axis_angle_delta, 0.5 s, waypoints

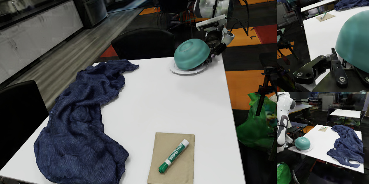R 403 -233 40, 20 95 -25, 92 -27 -27, 14. Camera 433 530 465, 34 -74 -59, -94 -26 -22

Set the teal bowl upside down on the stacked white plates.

position: -1.6 -0.4 0.4; rotation: -0.15 0.94 -0.32 26.7; gripper: 1.4
